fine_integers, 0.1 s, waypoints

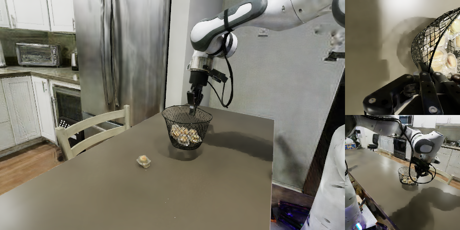R 490 -169 143, 0 27 -96, 4 96 27, 3. Camera 227 567 400, 41 -85 -33, -89 -45 6
49044,-16903,14273,-633,-31066,-4199,336

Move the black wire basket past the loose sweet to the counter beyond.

50306,-18926,10075,-236,-31121,-4424,29
